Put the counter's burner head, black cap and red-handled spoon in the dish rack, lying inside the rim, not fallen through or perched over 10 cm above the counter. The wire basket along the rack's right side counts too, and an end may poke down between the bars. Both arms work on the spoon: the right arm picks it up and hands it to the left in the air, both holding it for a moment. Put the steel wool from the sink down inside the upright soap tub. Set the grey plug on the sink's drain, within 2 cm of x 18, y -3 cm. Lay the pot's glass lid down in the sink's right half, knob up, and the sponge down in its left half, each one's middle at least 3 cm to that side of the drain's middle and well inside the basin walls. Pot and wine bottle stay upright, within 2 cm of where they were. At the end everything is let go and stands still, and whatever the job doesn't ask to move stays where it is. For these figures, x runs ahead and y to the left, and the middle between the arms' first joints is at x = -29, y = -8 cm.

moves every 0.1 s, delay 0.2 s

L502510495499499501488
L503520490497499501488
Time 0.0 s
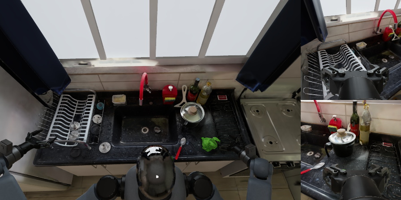C557 R623770351471557576593499536103e618742209 L363731342535556575591500458104e387721218

L506528486496499501492e515486481
L506532486496499502500e518481480
L506535484495499502500
L508534486495499501500
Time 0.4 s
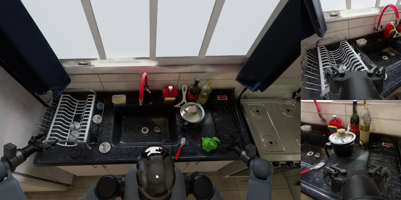C557 R623770351471557576593499536103e618742209 L364739338533559574591501459092e391719213

L507535488496500501500e512491489
L506535489496501502500e510490491
L504523491496500501500
L504522494497501501500
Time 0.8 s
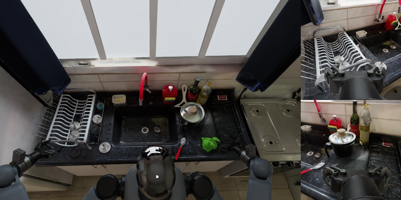C557 R623770351471557576593499536103e618742209 L366753333530564571592501460092e396716208

L503531494497501501500
L504537492496501501500
L502522495
L502522497498502501500
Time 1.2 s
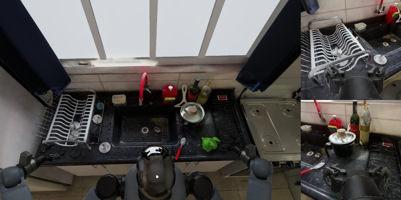C557 R623770351471557576593499536103e618742209 L367766330530569567591500459092e397715207

L501530497498503502500
L503536497497503501500
L501522499e496510503
L500520500498502500500e495510505
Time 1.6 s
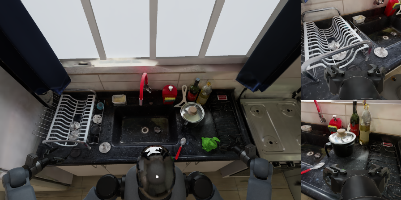C557 R623770351471557576593499536103e618742209 L368776328530571564590501456092e397715207

L500522501498503501500
L501524500498503501500
L500519500498502500500
L499515500498502500500
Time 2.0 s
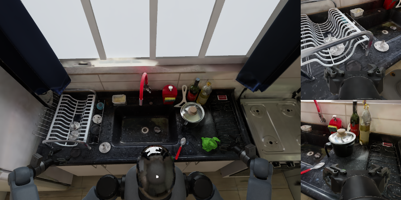C557 R623770351471557576593499536103e618742209 L368787328532573560588501452092e394718209

L498508501
L499507500
L499508500
L500509500499501501500
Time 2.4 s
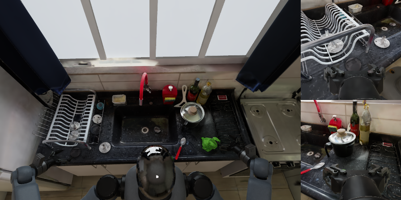C557 R623770351471557576593499536103e618742209 L368791328533574558587500451092e393718211

L499507501
L500506501
L499506500
L499506500500501500500
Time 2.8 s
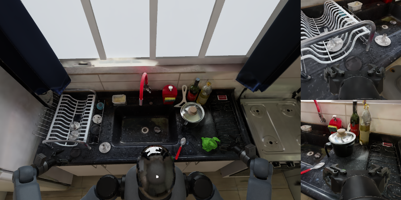C557 R623770351471557576593499536103e618742209 L368794328533575557587500450092e392718212

L500505500
L500503500
hold
hold
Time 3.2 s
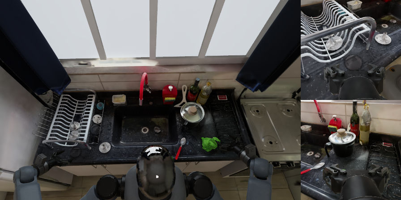C557 R623770351471557576593499536103e618742209 L368796328533575557586500449092e391719212

hold
L503509506
L506516511
L508516510
L507512508
L506510507
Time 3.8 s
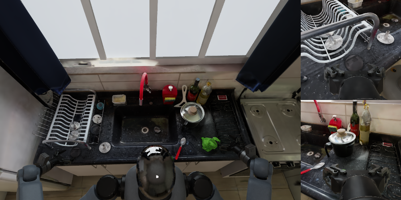C557 R623770351471557576593499536103e618742209 L369800331533575557586500450092e390719214

L505508506
L504506505
L504504504
L503504504
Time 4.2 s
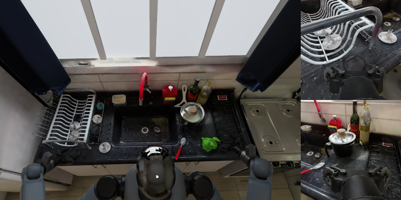C557 R623770351471557576593499536103e618742209 L371804333533575557586500450092e389720216

L503503503
L503503503
L503503503
L503503503
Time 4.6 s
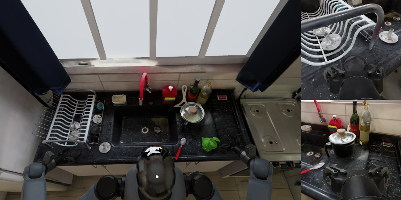C557 R623770351471557576593499536103e618742209 L372806335533575557586501450092e388721217

L502501502500500500460
L502500501500500500460
L502500501500500500460
L501500500499500500460
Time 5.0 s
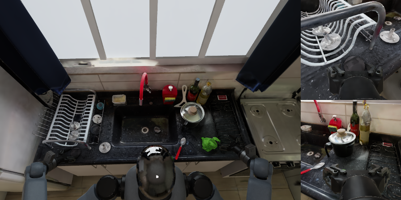C557 R623770351471557576593499536103e618742209 L372806335533575557586501449069e388721217

L501500499499500500460
L501500499500501500460
hold
hold
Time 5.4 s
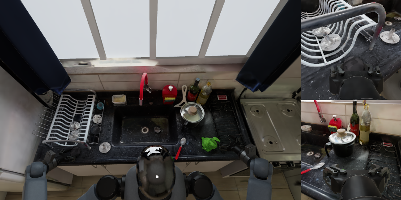C557 R623770351471557576593499536103e618742209 L372806336533575557586501449069e388721217

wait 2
L499490497
L500480494
L500464490
L502454487
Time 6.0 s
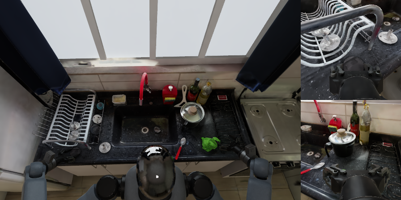C557 R623770351471557576593499536103e618742209 L372804334533576556586500449069e388720216

L500448489502500500490
L501447490503500499490
L501446493504499498490
L500446496505499498490
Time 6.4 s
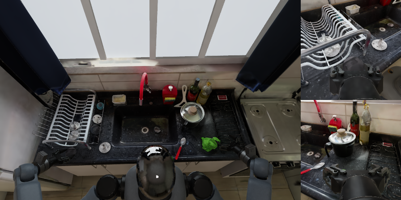C557 R623770351471557576593499536103e618742209 L373785329534575557586500449069e393718210

L499448506506499498490
L496449514507498497490
L495467525505499498490
L493484532504499499490
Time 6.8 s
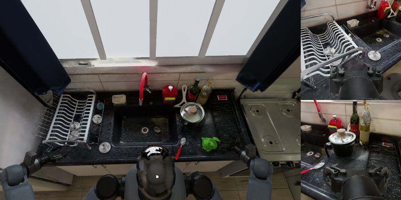C557 R623770351471557576593499536103e618742209 L373761330536568564587499451069e395716209

L495491535503499499490e482496520
L493496534e483496521
L493503534
L493505535501499500490
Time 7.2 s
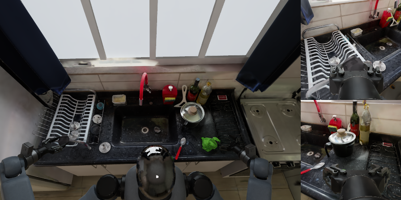C557 R623770351471557576593499536103e618742209 L371757344536565567588500452069e388716216

L493506534
L494506534501498499490
L494506535
L494509534500498500490
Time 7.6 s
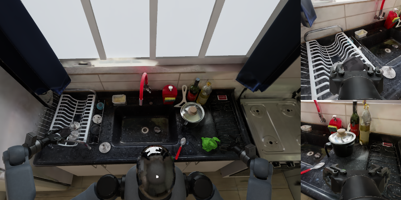C557 R623770351471557576593499536103e618742209 L369759356536565567588501453069e382717225

L493511534500497500490
L494512533500497500490
L494514532499496500490
L495516531499496500490
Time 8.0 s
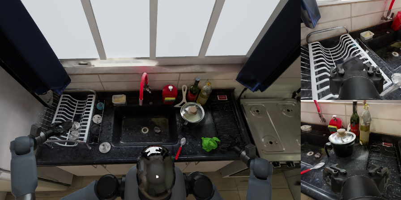C557 R623770351471557576593499536103e618742209 L367764371533565569590500456069e377718236

L495517530499496500490
L495519529499495500490
L496521528498495501490
L496523526498495501490
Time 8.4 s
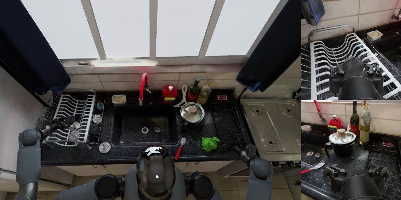C557 R623770351471557576593499536103e618742209 L365771384529566569592500462069e373718246

L497525525498495501490
L496527523497495501490
L497527524497495500490
L497525521497494500490
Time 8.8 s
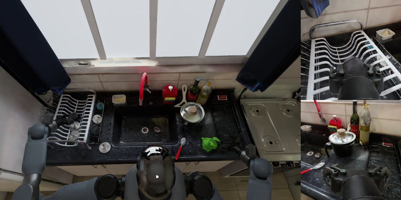C557 R623770351471557576593499536103e618742209 L363782396522569569595500470069e371719257

L496522516497495501490
L498517513498496501490
L498514511499497500490
L499512509499498500490
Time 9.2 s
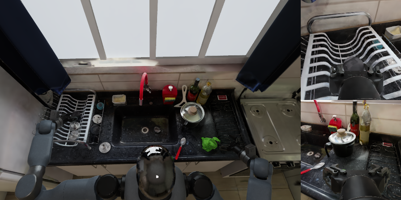C557 R623770351471557576593499536103e618742209 L363791404516571568597500477069e370719266

L498507505
L499505504499499501490
L498505505499498501490
L501505506
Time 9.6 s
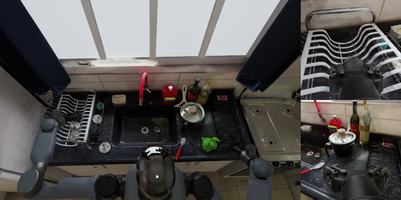C557 R623770351471557576593499536103e618742209 L362794406515572568598500479069e370720269

L500505504
L499505504500499500490
L499504504
L500504504500499500490
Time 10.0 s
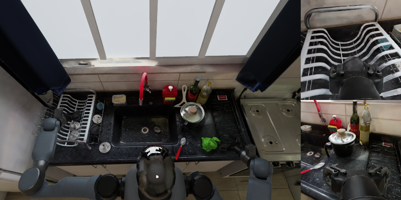C557 R623770351471557576593499536103e618742209 L362796408513573567598501480069e370720271

L499503503
L500502502500499500514
L500500501500499500511
L501500501500500500509
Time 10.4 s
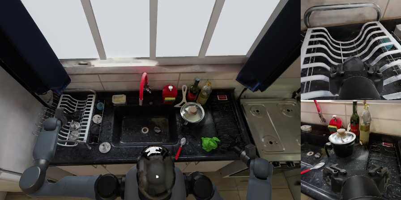C557 R623770351471557576593499536103e618742209 L362798409512573567598501482070e370720272

hold
hold
hold
hold
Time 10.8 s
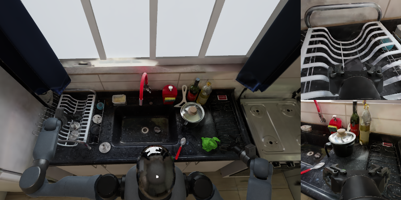C557 R623770351471557576593499536103e618742209 L362798409512573567598501482079e370720272

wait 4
L501490494
L502479489
L508464482501502500465
L515456477502504499465
L525455475503508499474
L533459475503511499492
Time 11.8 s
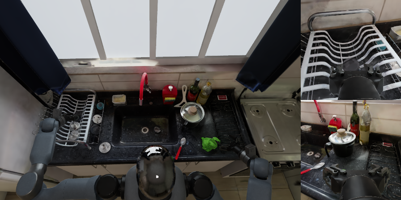C557 R623770351471557576593499536103e618742209 L364789403513573567598500480061e370719265

L540463475504513498500
L541465475505514498500
L540468474504514499500
L541468474504514499500
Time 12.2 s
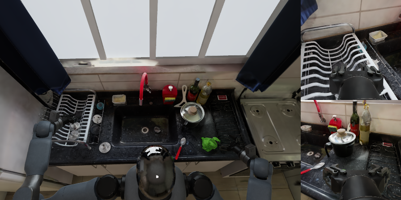C557 R623770351471557576593499536103e618742209 L379771390528569566593499462044e372719251

L535475476504511499500
L528483478503508500500
L527487478502508500500
L518490487501505500500
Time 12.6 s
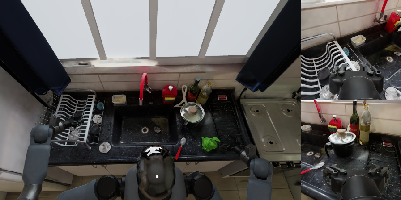C557 R623770351471557576593499536103e618742209 L393762379540566564585499448044e374719243

L516494484501504500500e506493486
L521496477501504500500e509492479
L524500472500505500500
L518499483500504500500
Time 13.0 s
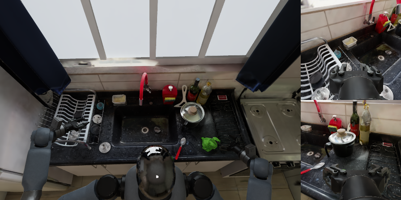C557 R623770351471557576593499536103e618742209 L401759371544565562581500442044e377718236

L515504482
L518508475500501501500
L521510470
L515506481
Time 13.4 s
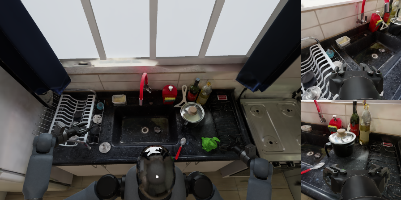C557 R623770351471557576593499536103e618742209 L408760362546565560579500439044e381717228

L513509482499501500500
L514514477e515492479
L516518472499500501500e520492474
L512513481
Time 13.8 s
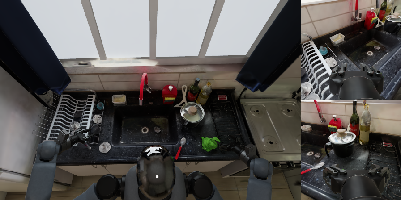C557 R623770351471557576593499536103e618742209 L413763355547565560578500438044e385716220

L510516483
L507524480
L508529475498500500500
L506518484
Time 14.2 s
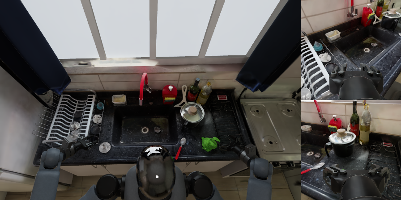C557 R623770351471557576593499536103e618742209 L417770346546566559578501438044e391714213

L502518489e508507492
L499522489e508511492
L500521490
L500516492
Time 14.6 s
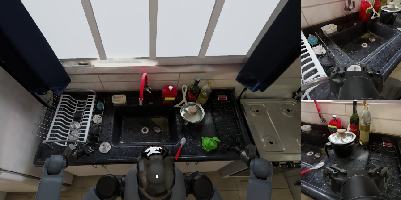C557 R623770351471557576593499536103e618742209 L418780340546567558578500438044e396714208

L499513494
L498508496
L497507497e503509497
L496508498e503510497
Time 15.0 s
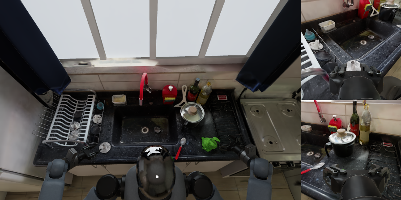C557 R623770351471557576593499536103e618742209 L419786337547567558578500437044e397716206

L497507499
L497506498
L497505498
L497505499
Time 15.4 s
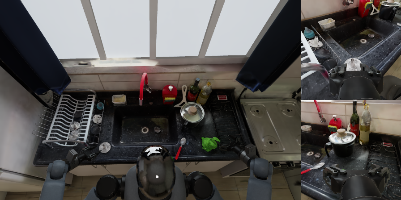C557 R623770351471557576593499536103e618742209 L418789336547567558578500437044e398718205

L497505499
L497505499
L497503499
L498501500
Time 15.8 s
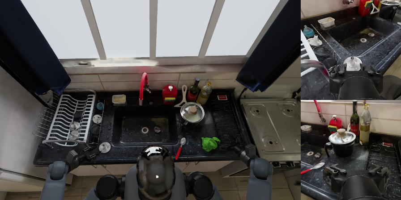C557 R623770351471557576593499536103e618742209 L418791335547567558578500437044e398718206

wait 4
L504506507
L509511513
L513511512
L511509510
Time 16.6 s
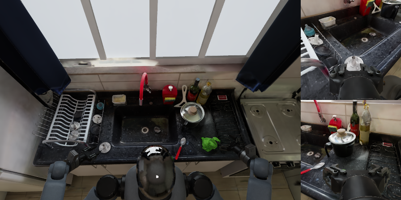C557 R623770351471557576593499536103e618742209 L419794338546567559579500438044e396719207

L509507508
L507505506
L506504505
L505503504
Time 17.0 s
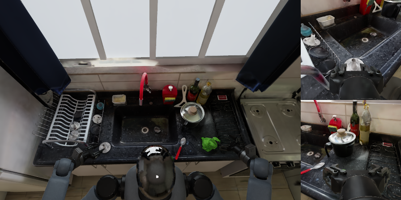C557 R623770351471557576593499536103e618742209 L422797341546567558578500438044e393720211

L505503504
L504502503
L504501503
L504502503
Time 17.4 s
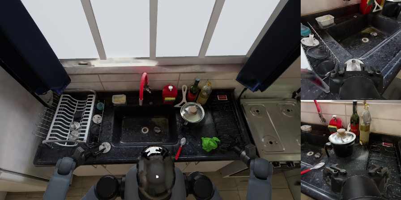C557 R623770351471557576593499536103e618742209 L423798343546567558578500438044e391721212

L505502503
L504501502500500500460
L502500501500500500460
L502499500500501500468
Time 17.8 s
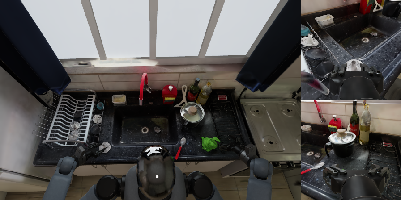C557 R623770351471557576593499536103e618742209 L424799344546567558579500438038e390721214

L501499500500501500483
L501499500500500500483
L500500500500500500483
hold
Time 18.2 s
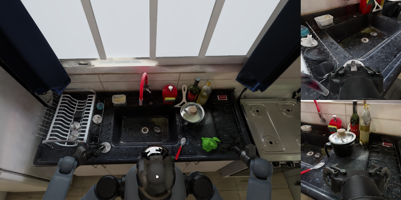C557 R623770351471557576593499536103e618742209 L424799344546567558578500438017e390721213

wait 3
L501489499
L502478498
L503462499
L504452500
L496451512
L489454522502501500490e486492516
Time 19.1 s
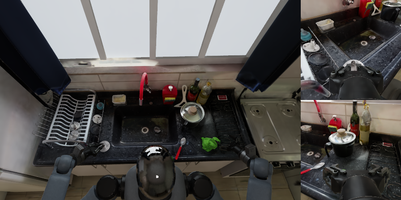C557 R623770351471557576593499536103e618742209 L425785343546567558578499438017e391720213

L483466528503501499490e481488523
L479481526
L480484526501500499490
L487490516
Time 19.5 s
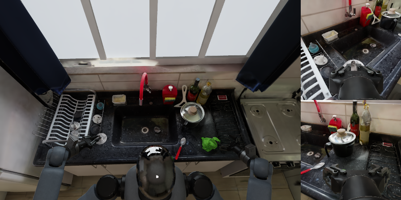C557 R623770351471557576593499536103e618742209 L420770353548565559577500436017e387719218

L486491517
L483489524501500499490e487494522
L479486529e486494525
L484494516
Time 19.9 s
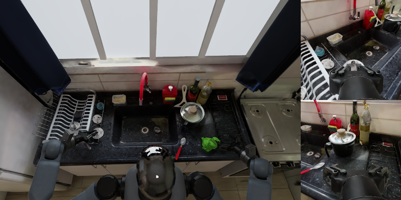C557 R623770351471557576593499536103e618742209 L415765362549563559577500436017e382718226

L483496517501497500490
L479496523501497499490
L476494528500497499490
L484495517
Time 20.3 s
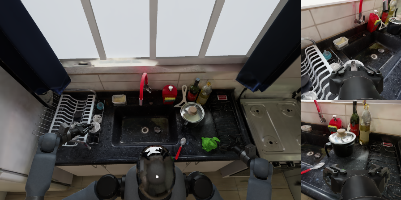C557 R623770351471557576593499536103e618742209 L409763369549563561578501437017e378718233

L483498516500497500490
L478500522500496500490
L473499527501495500490
L481499516500497500490
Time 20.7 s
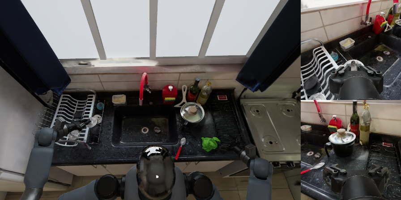C557 R623770351471557576593499536103e618742209 L401762379547562563580500440017e375718242

L481501516500496500490
L477503522500495500490
L473504526500494500490
L482504515499496500490
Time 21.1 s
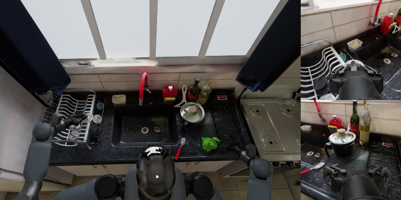C557 R623770351471557576593499536103e618742209 L394761387544562565583501444017e373718248

L482505514499496500490
L477506520499495500490
L472506525499494500490
L481505514499496500490
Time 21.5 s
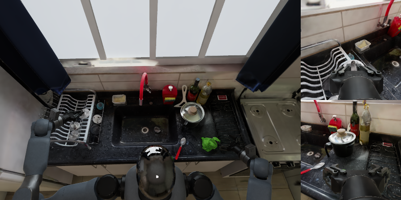C557 R623770351471557576593499536103e618742209 L387762395540562568586501449017e371719255

L481506514499496500490
L476508521499495500490
L472509525499494500490
L481506514499495500490
